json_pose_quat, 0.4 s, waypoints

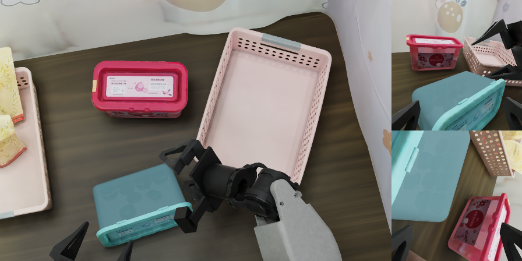R 409 46 114, 40 69 -60, 52 38 77, 89. L 303 184 129, 84 -53 -9, -51 -84 20, 90. Camera 153 44 1257, 28 -4 -96, -13 -99 0
{"right": {"position": [0.409, 0.046, 0.114], "rotation": [0.058, 0.343, 0.827, 0.441], "gripper": 0.089}, "left": {"position": [0.303, 0.184, 0.129], "rotation": [0.250, 0.727, -0.135, 0.625], "gripper": 0.090}}

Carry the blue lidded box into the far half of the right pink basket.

{"right": {"position": [0.403, 0.040, 0.107], "rotation": [0.082, 0.305, 0.818, 0.481]}, "left": {"position": [0.306, 0.182, 0.083], "rotation": [0.254, 0.727, -0.134, 0.624], "gripper": 0.089}}
